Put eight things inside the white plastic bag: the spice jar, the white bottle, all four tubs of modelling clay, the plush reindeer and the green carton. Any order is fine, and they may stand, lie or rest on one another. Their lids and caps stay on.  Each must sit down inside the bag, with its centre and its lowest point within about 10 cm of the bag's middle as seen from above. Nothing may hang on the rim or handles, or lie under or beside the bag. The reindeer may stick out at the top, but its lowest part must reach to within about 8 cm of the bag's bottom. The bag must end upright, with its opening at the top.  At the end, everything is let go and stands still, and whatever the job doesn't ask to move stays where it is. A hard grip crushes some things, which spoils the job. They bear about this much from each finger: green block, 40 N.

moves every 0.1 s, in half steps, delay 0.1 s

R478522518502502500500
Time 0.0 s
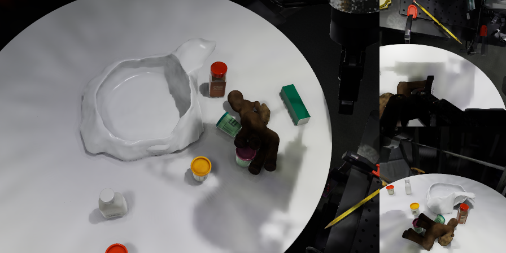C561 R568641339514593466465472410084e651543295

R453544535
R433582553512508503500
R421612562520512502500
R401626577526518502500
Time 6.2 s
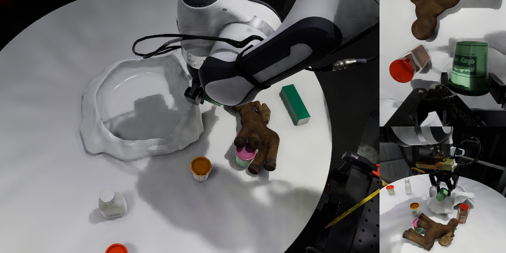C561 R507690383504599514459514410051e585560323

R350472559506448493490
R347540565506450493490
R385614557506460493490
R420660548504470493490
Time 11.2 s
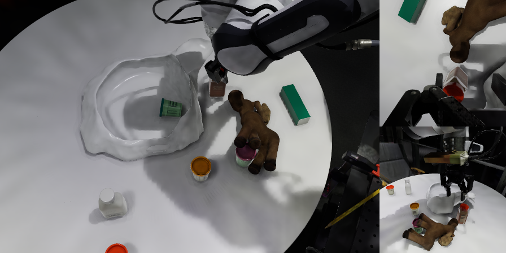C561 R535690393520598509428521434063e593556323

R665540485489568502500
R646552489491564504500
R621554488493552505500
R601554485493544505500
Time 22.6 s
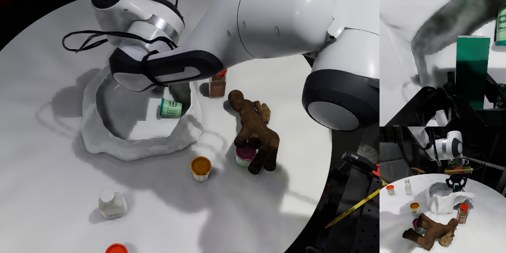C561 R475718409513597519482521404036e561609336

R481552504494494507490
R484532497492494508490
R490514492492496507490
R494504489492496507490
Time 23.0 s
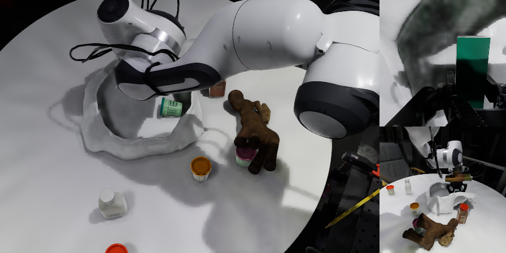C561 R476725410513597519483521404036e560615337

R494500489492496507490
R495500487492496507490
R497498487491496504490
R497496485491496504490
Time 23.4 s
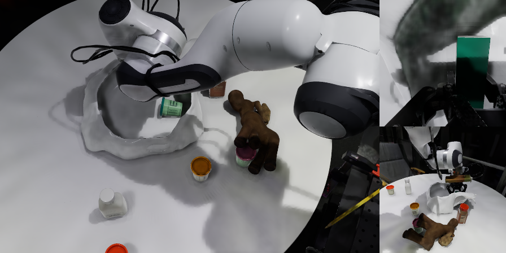C561 R475726410512597520483521404036e560615337

R497494487491496504490
R497494487491496504490
R497494487491498504490
R498494489493500503490
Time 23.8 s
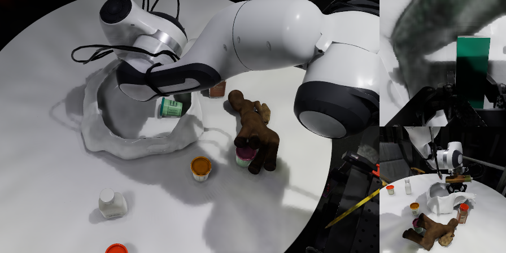C561 R475726410510598518484519403036e561615338

R500494492
R501496494
R503498497
hold
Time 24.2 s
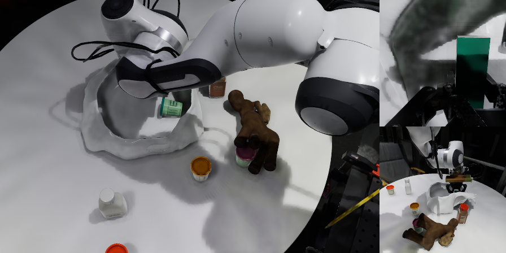C561 R475725409510598516484517403036e561614338

hold
hold
hold
hold
R500500502502500500514
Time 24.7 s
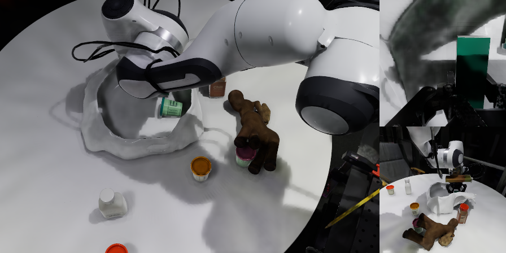C561 R475725409510598515483517403036e561614338

R500498502502500500513
R500496502502500500513
R500496500500500500508
R510466494
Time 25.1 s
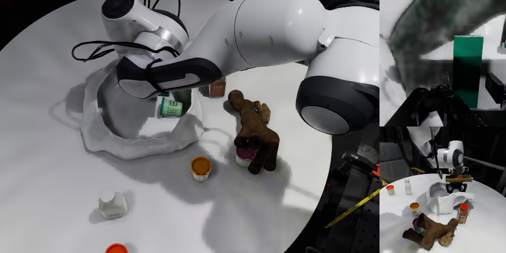C561 R475725409509598516483517403049e561612338

R519438488
R525398469500504500500
R529370451498508500500
R553374407496520501500
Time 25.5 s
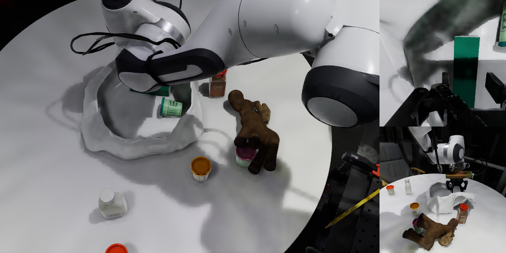C561 R475714407508598515483516403049e563602335

R578390370491530502500
R601416340489538504516
R612436326489542506516
R621450324490544506525
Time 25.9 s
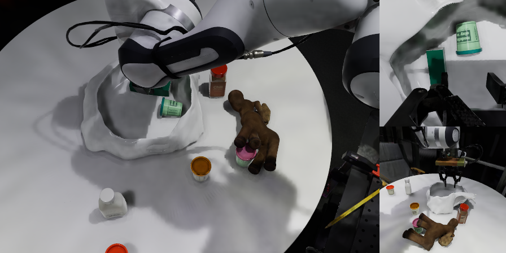C561 R482700388507599509468511406060e569580327

R623458324492546508517
R617468331492546510510
R611474338494544511500
R599486358496538509500
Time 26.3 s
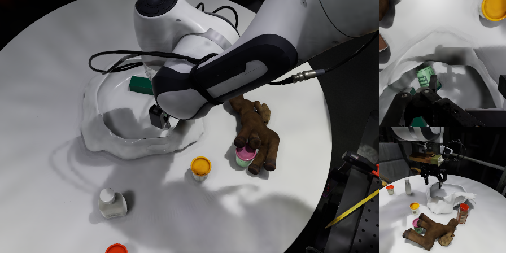C561 R497696362504600502449504414077e580563317

R586496378496534509500
R558514412498526508500
R535530442499518506500
R514524472501512504500
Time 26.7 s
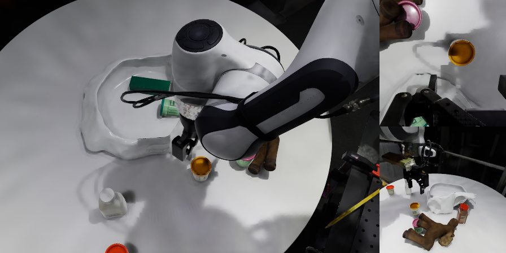C561 R508698345501600500439500421077e588555311

R500514492502508502500
R489504502502506502500
R485498505502506502500
R483498504
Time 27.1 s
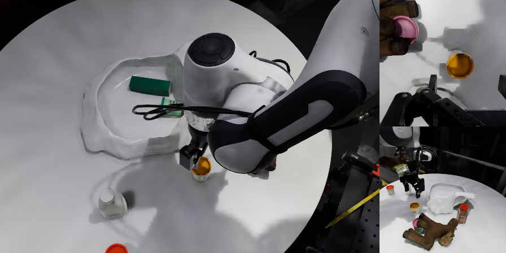C561 R510700343501600500438500422077e589555311

R485498505
R485498503
R487498503
R489500502
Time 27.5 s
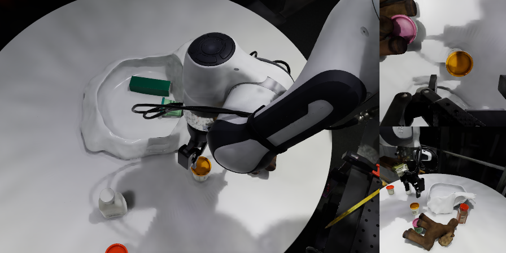C561 R509699343500600500436500423077e589555311

R493502503
R497504503
R500506502
R500506502
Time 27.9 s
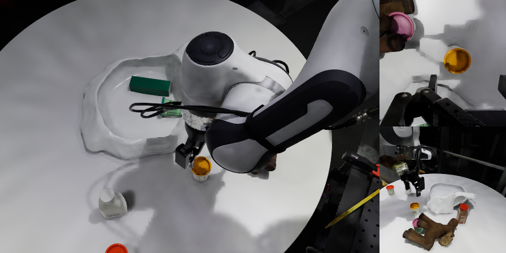C561 R508699344499600500436500424077e588555310

R500506502
R500504502
hold
hold
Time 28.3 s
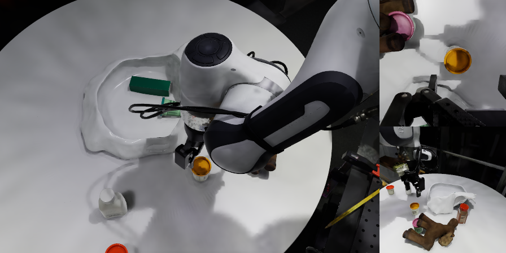C561 R508700344500600500436500424077e588555311

hold
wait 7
R497534503
R490568508
R490594508
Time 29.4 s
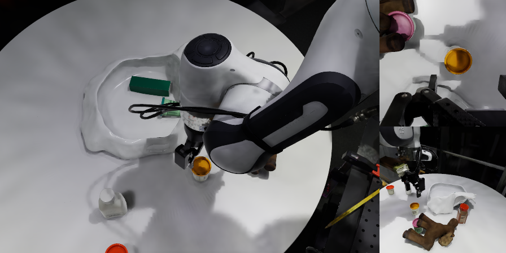C561 R508702344501600500435500424077e585557311

R486610509
R484604507
R484594507501496504500
R484572507501496506500
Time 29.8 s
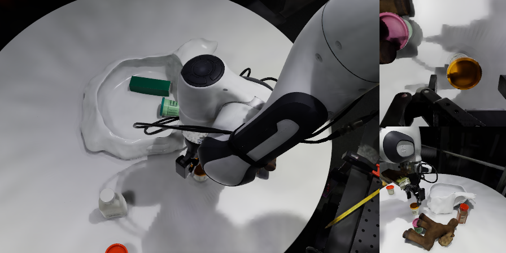C561 R509716344503600500435502424077e578563312

R484554507499496506500
R491532504499496506460
R500518500499496506460
R500508500500498508460
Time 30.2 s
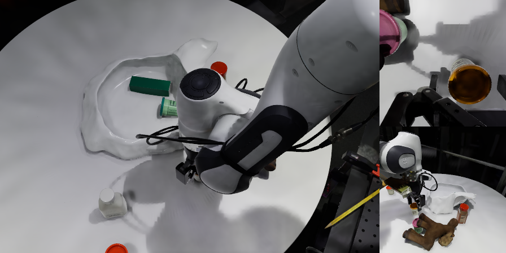C561 R509722344503600500435502424065e573568313

R498504498500498508460
R498504498501498506460
R500504498499496506460
R500504498499496506460
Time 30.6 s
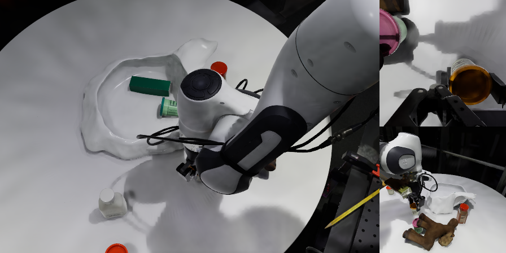C561 R509723344503600500435502424052e573568314

R500504498499496506460
R502504498
R503504497
R503504497
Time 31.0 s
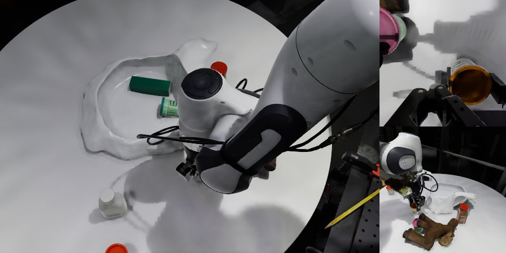C561 R508722345502600500435501424052e574567314

R503504497
R511472494
R519442490
R503394507
R483350523
R461336557
R445340584
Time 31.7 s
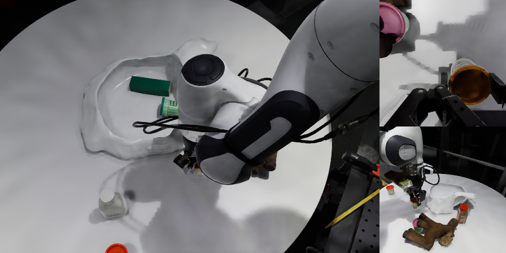C561 R505708347499600499435499424052e579562314

R423376616
R410414638
R401460654503496497490
R391496660503496495490
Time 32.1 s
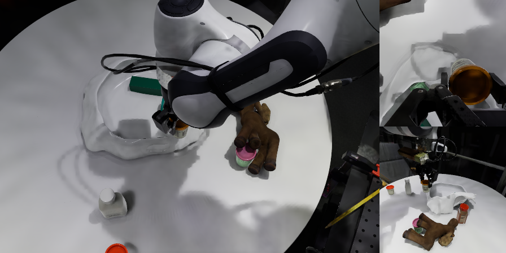C561 R493689364497600499435497424052e581562317

R390542656503496495490
R387572649501496494490
R402604622501496496490
R415622598
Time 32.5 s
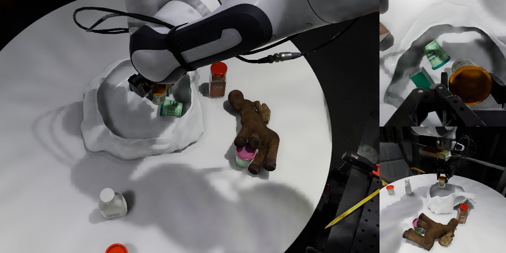C561 R480694385499600501435500424052e572576325

R432628565
R447622544
R461604526
R472586516
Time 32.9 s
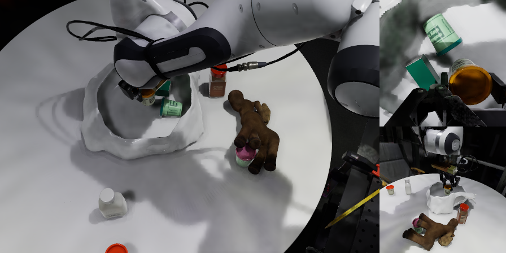C561 R474713392501600501435501424052e563593332

R483558511
R490538508
R494524507
R499518506
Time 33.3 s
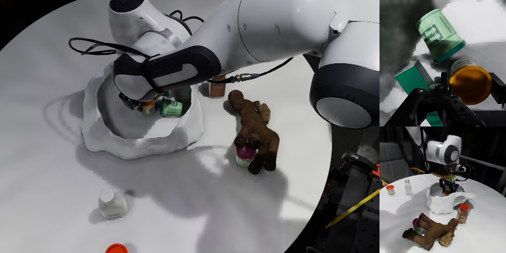C561 R474722392502600500436501423052e561601333

R497512505
R497508505
R499508506
R499508506
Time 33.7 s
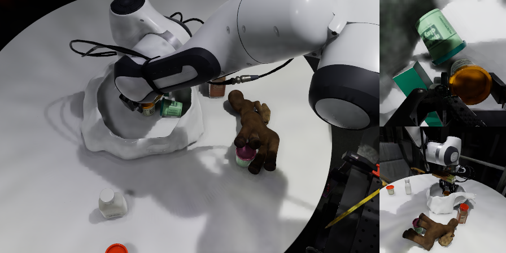C561 R473722392501600500436501423052e561601333

R501508504
R502508502
R504508501
R504508499
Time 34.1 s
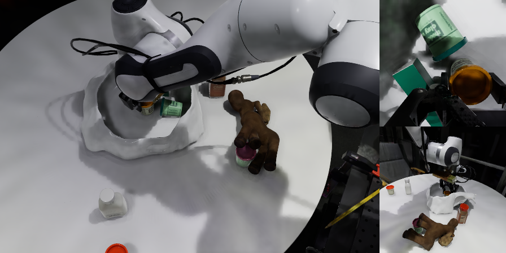C561 R473722392500600500436500423052e561601334

R504508499
R504506499500500498515
R504506499500500498515
R504504499500500498515
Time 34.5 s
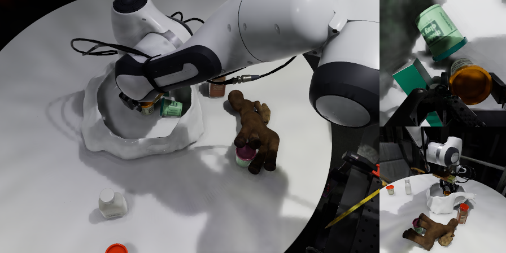C561 R473722392500600500436500423057e561601334

R502500500500500500510
R509466496
R517436489
R512404454498502498500
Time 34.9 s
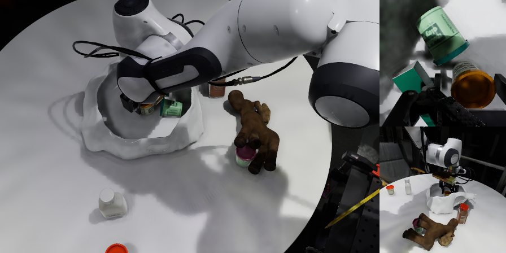C561 R474723392500600500436500423067e562599333

R506380415497506497500
R500382369495512493500
R499392336494518490500
R505412321493522486500
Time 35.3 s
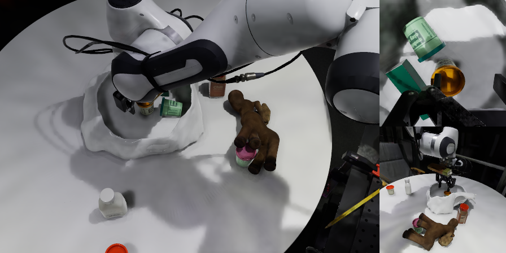C561 R470709379498600499434498425067e563590327

R509426320493524486500
R511436326493524484506
R511442330493524486506
R508446334493526486508
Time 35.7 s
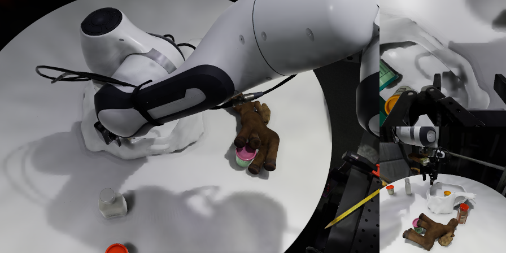C561 R466702351502600495427498431073e564581316

R506448333491526486500
R496454333491526486500
R484458333490526488500
R480470340492524488500
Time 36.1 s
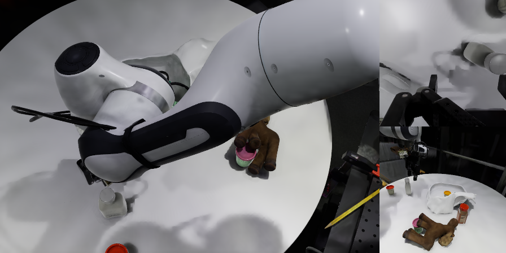C561 R463698325505599490421498439076e564578307

R474480347492524488500
R474492367494520489500
R472502385496518491500
R490514416498514491500
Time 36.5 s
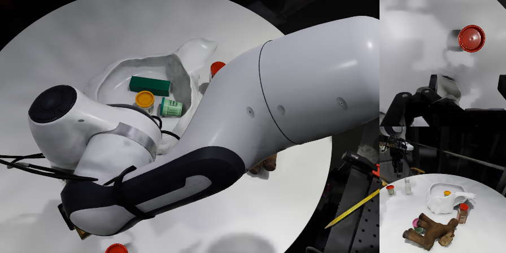C561 R460697305506599486416497445076e563579301

R507522438500510492500
R511514468502508492500
R507502485501506494500
R503494497501506496500
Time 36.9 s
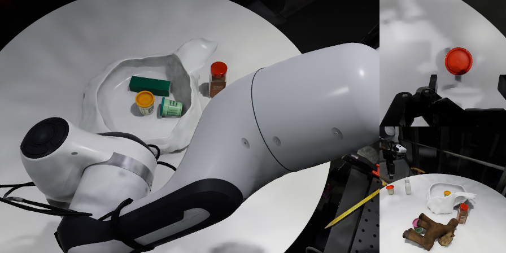C561 R461701295508598485415499448076e562581297

R500490500500506498500
R500490500502506498500
R500490500502506498500
R500490500
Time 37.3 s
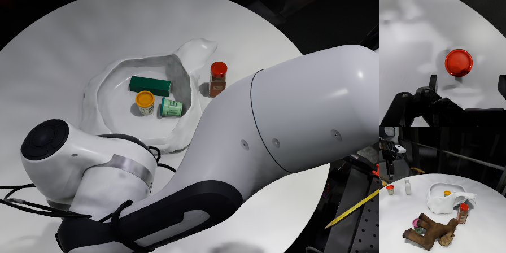C561 R461702294508598485414499449076e562581297

R500490500
R500490500
R502490500
R504492501
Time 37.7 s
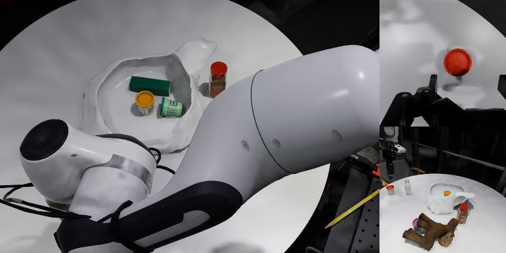C561 R460701294508599485413499450076e562581297

R504494501
R506498501
R506500501
R506500501
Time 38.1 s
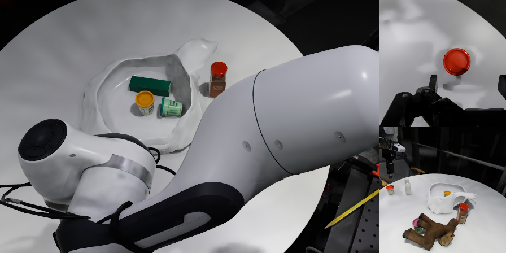C561 R460700294508599485413500450076e562581297

hold
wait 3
R502534498
R505568495
R498594491
